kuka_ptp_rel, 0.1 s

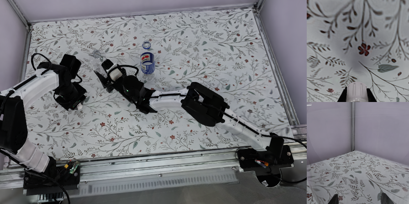R joints 61 157 112 48 18 -2, 393 196 106, 73 68 5, 68 -74 3, 53. L joints -19 98 62 -55 2 -65, 268 304 44, -1 -2 -100, 72 -70 0, 26. Camera -166 30 949, 42 -3 -91, -9 -100 -1

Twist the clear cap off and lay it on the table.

R: PTP_REL {A1 0.04, A2 0.86, A3 0.28, A4 0.14, A5 0.21, A6 -0.04}
R: GRIP(45.8)
L: PTP_REL {A1 0.06, A2 0.48, A3 -0.67, A4 1.25, A5 0.06, A6 0.24}
L: GRIP(15.7)
